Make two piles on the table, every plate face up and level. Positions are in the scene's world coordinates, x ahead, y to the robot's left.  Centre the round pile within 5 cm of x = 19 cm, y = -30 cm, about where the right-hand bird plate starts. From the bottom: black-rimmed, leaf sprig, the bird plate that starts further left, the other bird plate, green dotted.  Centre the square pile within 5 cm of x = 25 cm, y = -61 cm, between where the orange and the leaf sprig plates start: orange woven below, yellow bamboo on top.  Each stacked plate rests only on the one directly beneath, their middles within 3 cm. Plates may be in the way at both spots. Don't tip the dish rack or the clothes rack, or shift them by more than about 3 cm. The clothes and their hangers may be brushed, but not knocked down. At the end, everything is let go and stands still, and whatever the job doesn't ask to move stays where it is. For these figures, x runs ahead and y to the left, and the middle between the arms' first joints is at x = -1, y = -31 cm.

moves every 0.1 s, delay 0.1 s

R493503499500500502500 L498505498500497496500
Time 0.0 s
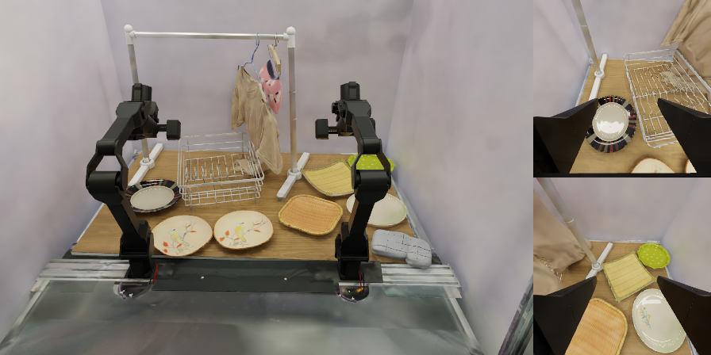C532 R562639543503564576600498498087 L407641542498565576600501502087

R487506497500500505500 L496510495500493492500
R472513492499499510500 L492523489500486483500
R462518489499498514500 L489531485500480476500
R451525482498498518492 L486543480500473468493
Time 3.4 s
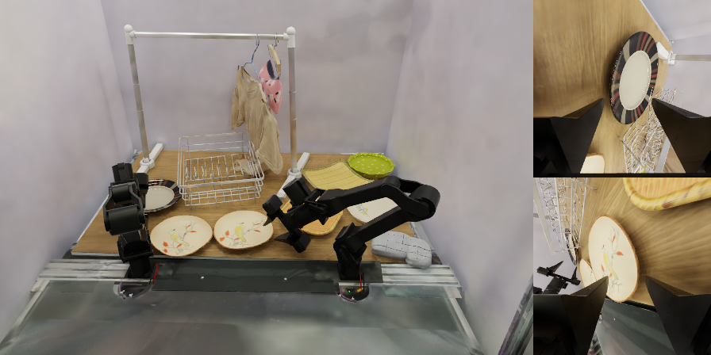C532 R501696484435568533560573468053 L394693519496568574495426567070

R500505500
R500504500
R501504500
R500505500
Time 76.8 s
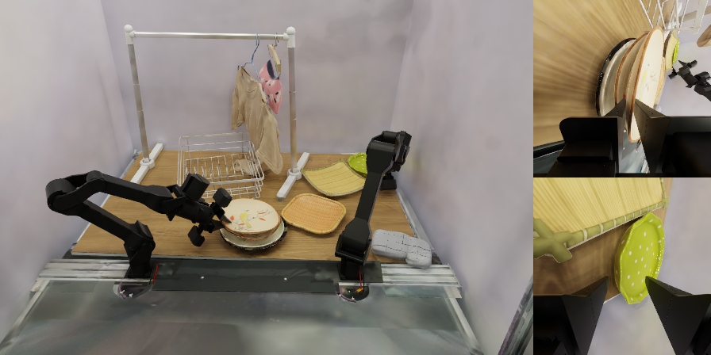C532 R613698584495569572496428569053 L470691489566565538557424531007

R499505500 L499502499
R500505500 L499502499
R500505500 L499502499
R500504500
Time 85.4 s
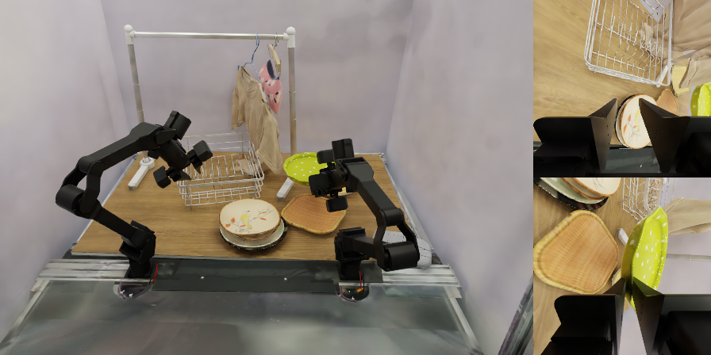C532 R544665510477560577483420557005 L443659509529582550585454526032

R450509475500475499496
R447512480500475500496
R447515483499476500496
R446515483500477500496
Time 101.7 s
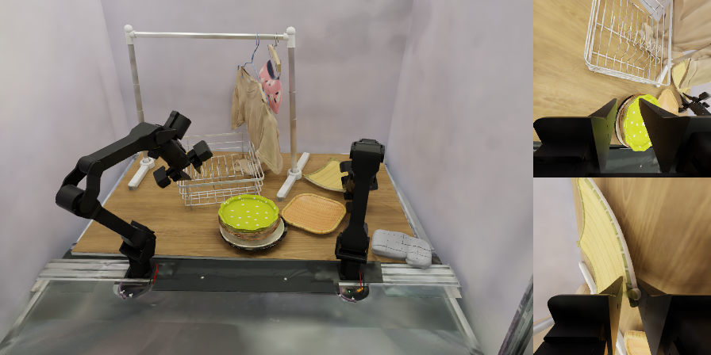C532 R572700552485567573511575434011 L443659509529582550585453526032

R500501500500500500490
R500502499
hold
hold
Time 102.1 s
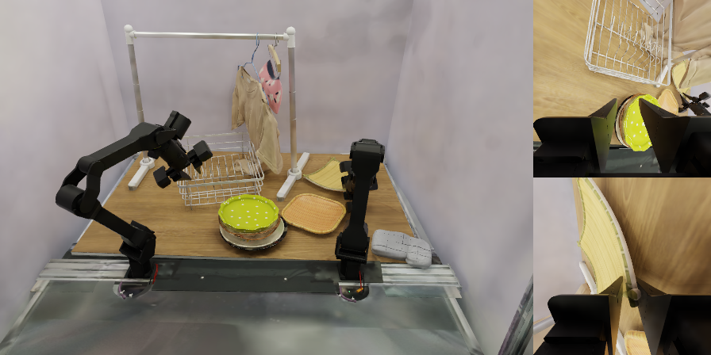C532 R572700552485566573511575435011 L443659509529582550585454526032

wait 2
R501497499 L506501500501504501500
R501493499502500500490 L513501499501509502500
R502486499505500500490 L527503497502517505500
R502483497505500501490 L538505495504524508500
R502475498507502501492 L551505489506531510500
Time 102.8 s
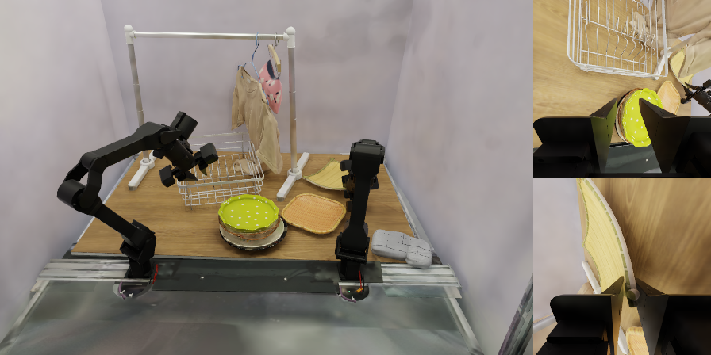C532 R573697551485564575511577437008 L450660508534582546590457511032

R501470497509504501493 L558506484507535510500
R503465494510507501494 L560506477508537510500
R505461492511510501495 L558506473508536509500
R510463484510511500495 L557507469509536509500
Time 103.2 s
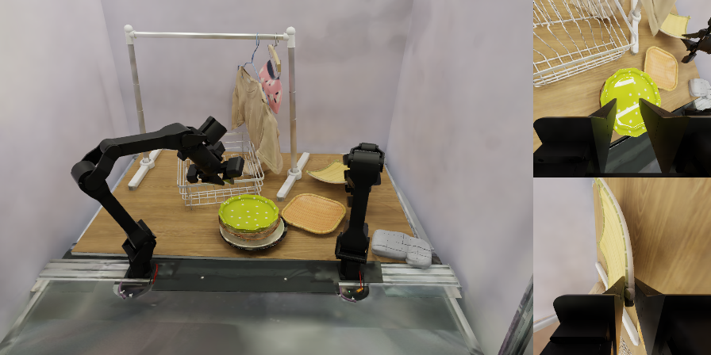C532 R574687549490557582505582444006 L472663501542584535588471463032

R515467476508512500495 L556507467510535508500
R516472473507511500495 L557511473511534507500
R514474475506511500495 L559514479512533507500
R510478480506509499495 L561518492513530506500
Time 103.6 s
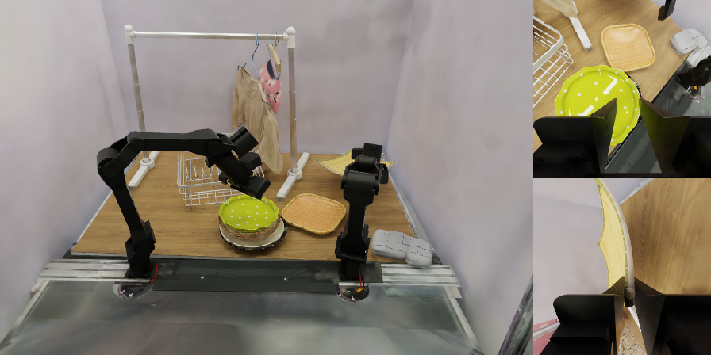C532 R579676539503549587497587451006 L495667490548585524562487422032

R508481483505507499495 L562519500514528505500
R506487488504505499495 L563521504514526504500
R504488493503503499495 L563521504514526504500
R501492497 L557520503512523503500
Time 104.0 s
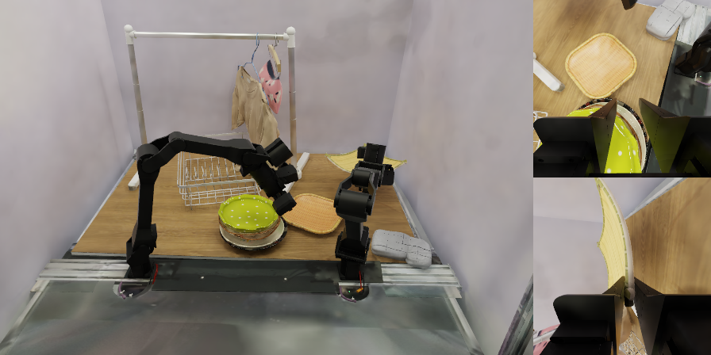C532 R582671533511545588493589455006 L519676489550585519527506404032

R501493500 L552520502511521503500
R501494501 L535525501508514502500
R500494501 L521531501505508501500
R500495501 L508529499502504501500
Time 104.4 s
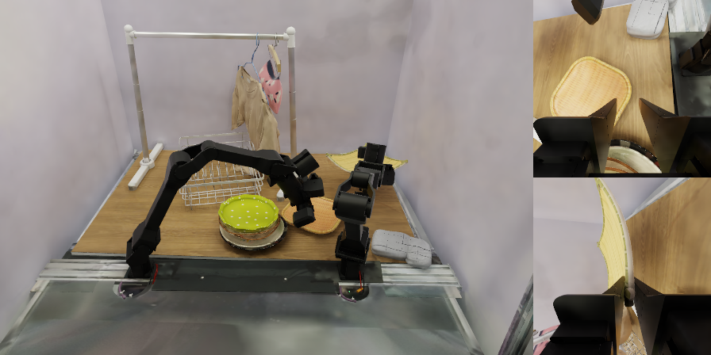C532 R582670532512545588493589455006 L536684490551584517501519402032

R501495501 L503522500
R500495501 L501510500
R500498500 L500504500
hold
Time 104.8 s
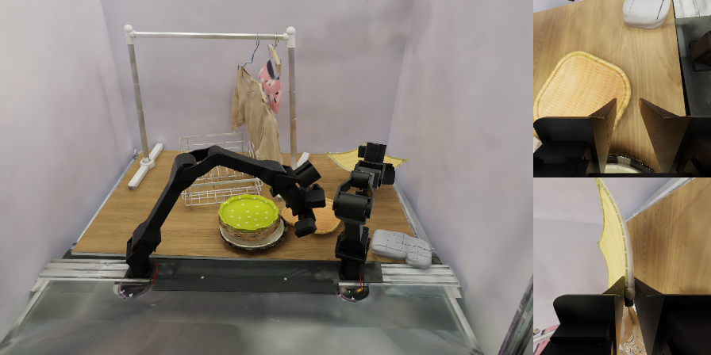C532 R582669533513544589493590457006 L538694490551584517499520402032

hold
hold
hold
L505504500
L510509501
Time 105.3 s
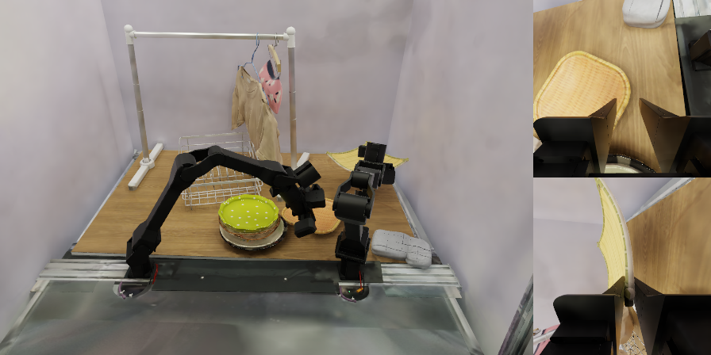C532 R583669533513544589493590457006 L538694490551584517499520402032

L514514502
L515516502500501500500
L511514502
L509511502
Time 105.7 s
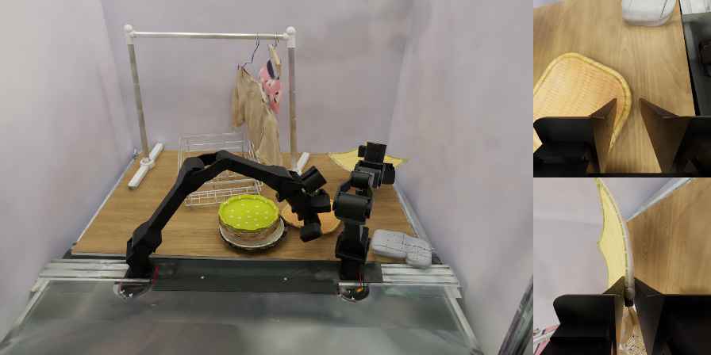C532 R583669533513544589493590457006 L543699491551584516498520402032

L505506501500500500468
L501502501500500500468
L500501500500500500482
L500502499500500500487
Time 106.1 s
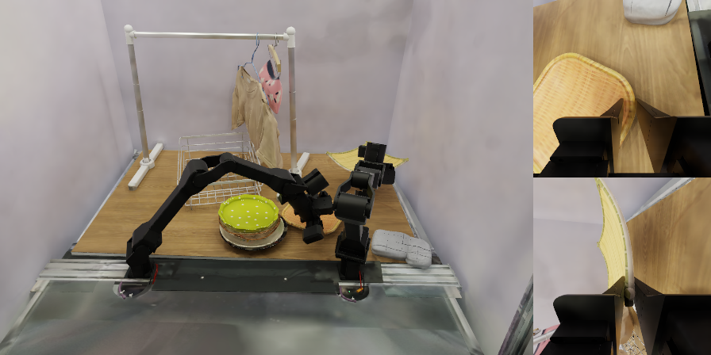C532 R583669533513544589493590457006 L544701492552584517499521402013

L500501499500500500487
L500501499500501500487
L502497500500503500490
L504492501500505500490
